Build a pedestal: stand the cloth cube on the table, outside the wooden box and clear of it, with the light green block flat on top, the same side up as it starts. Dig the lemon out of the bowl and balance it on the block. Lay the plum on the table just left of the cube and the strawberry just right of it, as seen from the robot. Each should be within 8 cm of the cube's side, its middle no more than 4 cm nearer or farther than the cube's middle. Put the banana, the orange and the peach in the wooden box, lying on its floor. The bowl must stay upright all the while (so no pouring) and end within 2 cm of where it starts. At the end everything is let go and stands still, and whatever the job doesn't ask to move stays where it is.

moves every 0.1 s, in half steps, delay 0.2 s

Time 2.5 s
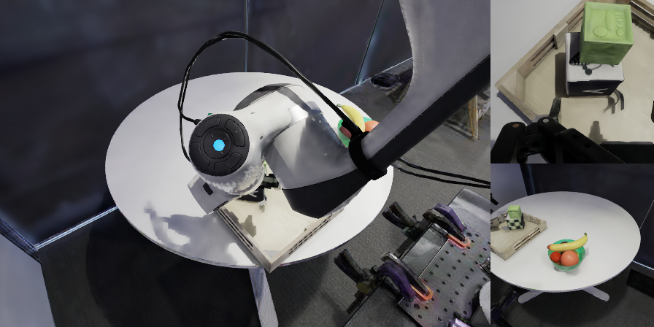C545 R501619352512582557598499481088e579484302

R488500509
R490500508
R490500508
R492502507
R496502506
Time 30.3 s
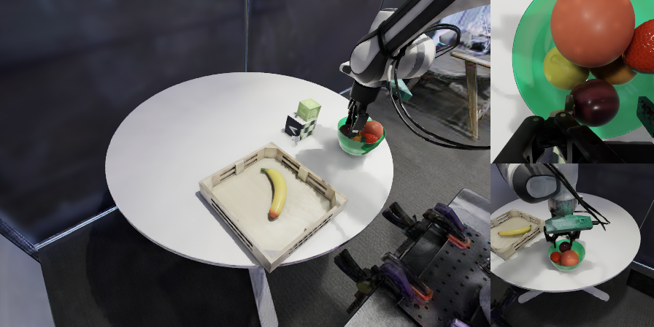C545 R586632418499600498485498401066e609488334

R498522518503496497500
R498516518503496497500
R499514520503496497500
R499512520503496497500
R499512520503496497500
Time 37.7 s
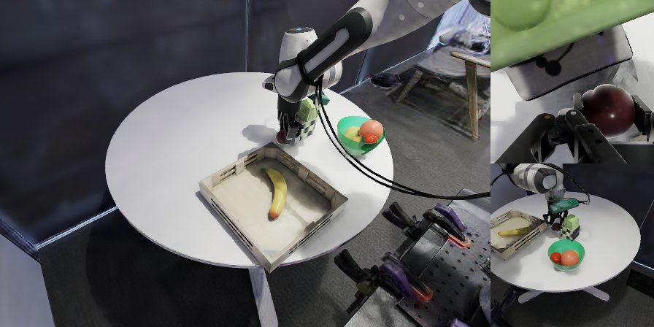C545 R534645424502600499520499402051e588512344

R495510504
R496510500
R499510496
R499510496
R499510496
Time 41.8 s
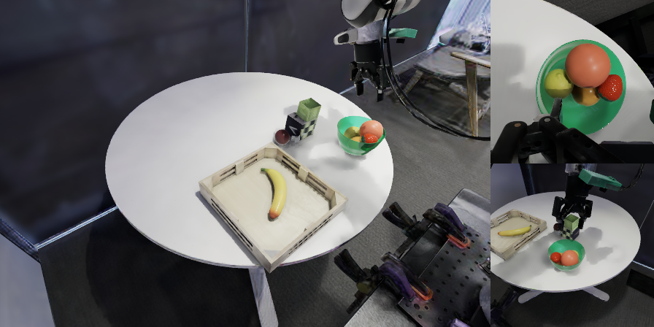C545 R595607422527593475526468409087e608490336

R513512519504496494500
R512506521505496496500
R512506521505496496500
R512506521505496496500
R511506519504496494500
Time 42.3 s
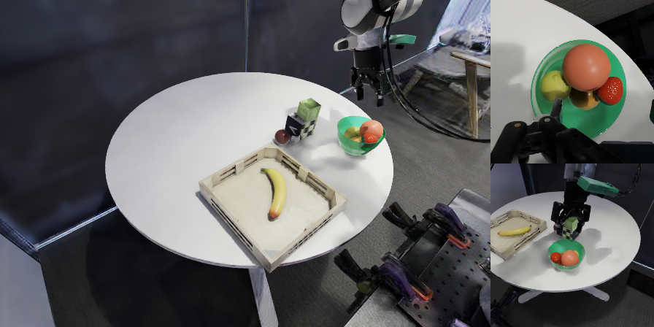C545 R596609421527593475526468409087e608491336

R507506514
R502506510
R498502507
R496500506
R498498505
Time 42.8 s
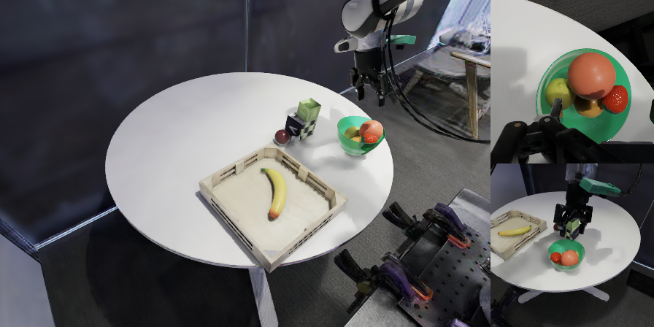C545 R598611423530593477528469409087e608491337

R499498503
hold
hold
hold
hold
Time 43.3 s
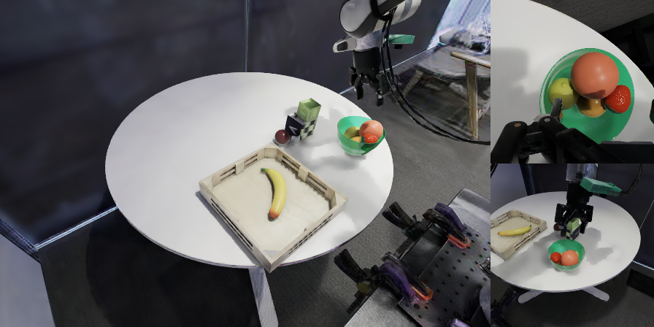C545 R597611424530593478528469409087e607492337

hold
R506516493
R512536487
R519556482
R522572479
R526578478
R525578476
R525574476
R523570477
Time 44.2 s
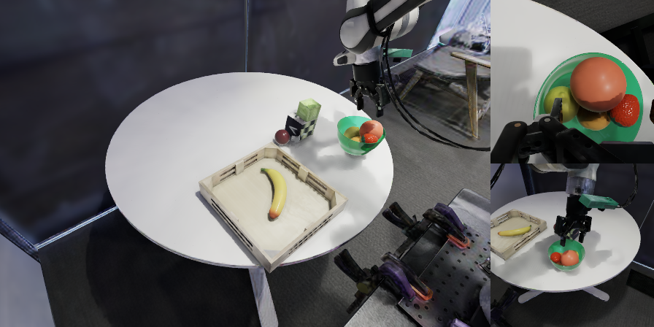C545 R601622422531592476527468409087e607495340

R520558480
R518548480
R513536484
R512528487
R507516489
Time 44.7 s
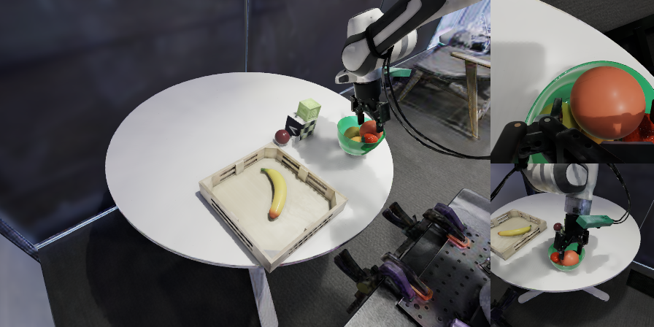C545 R604632419531592476527468409087e607498342

R505508492
R504504492
R504502492
R504502492
R504500492
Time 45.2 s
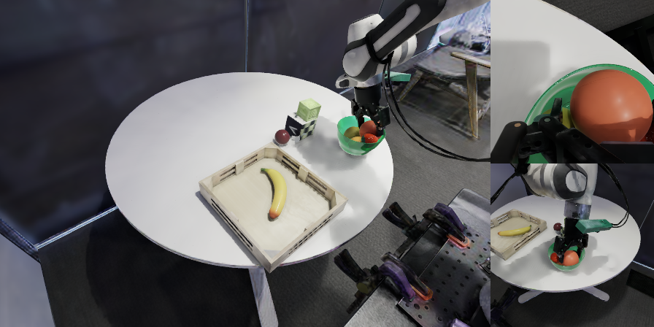C545 R605635419531592477527468409087e607499343

R501496491
R500494494
R496490495
R496492495
R497494497
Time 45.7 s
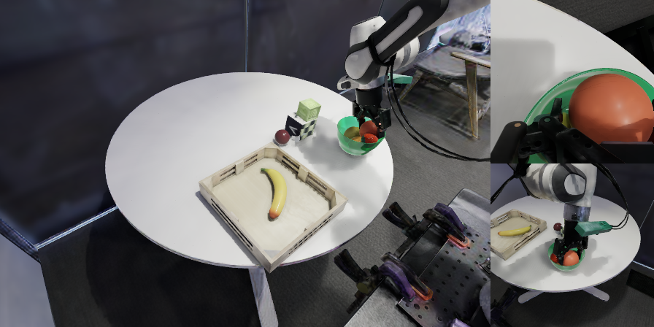C545 R606636418530593477527469409087e608499343

hold
hold
hold
hold
hold
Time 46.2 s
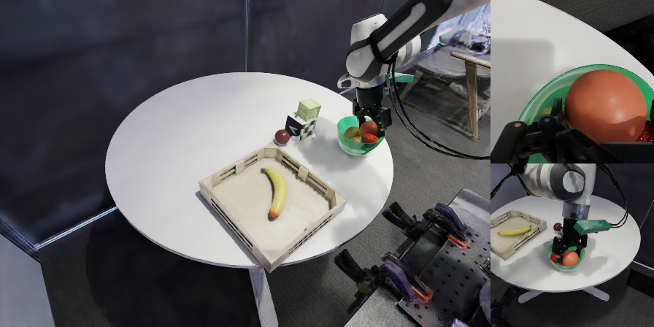C545 R605635417530593478527469409087e608497342

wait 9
R499502503500500500460
R499502503500500500460
R499502503500500500460
R499502503500500500460
R499504503500500500460
R499504503500500500460
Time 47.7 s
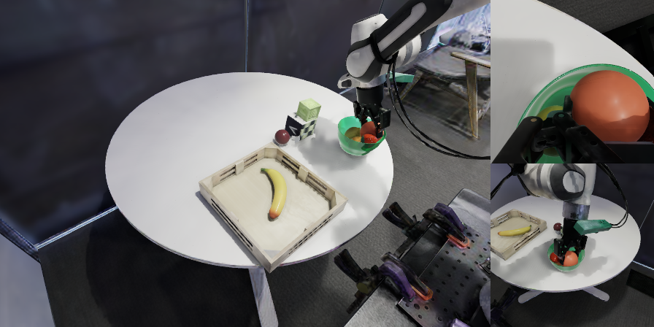C545 R605635418530593478527469409068e608497342

R499504503500500500460
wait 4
R499478503
R499454503
R500412500
R500374496
R474344475500500504490
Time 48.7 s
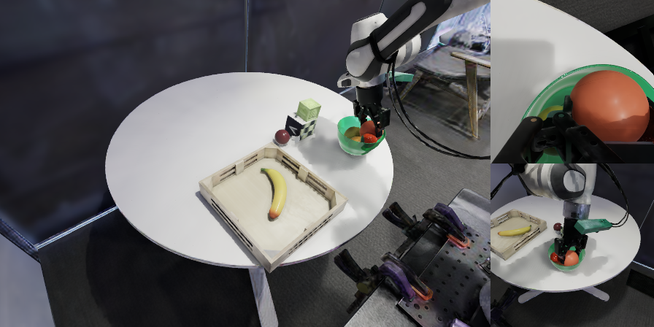C545 R605633419530593479527470408069e608496341

R446332458501500508490
R402364430502498512490
R369404403503498514490
R348448383503500514490
R342476377503500514490
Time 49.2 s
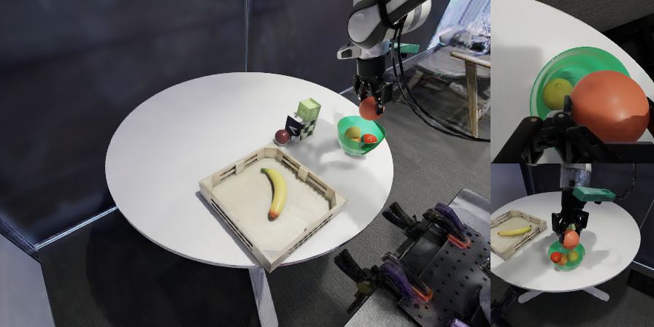C545 R596613420527595483529475408069e609488333

R344496383506500515490
R350506393508502516490
R354512398509502518490
R355516402509502518490
R359520405508502516490
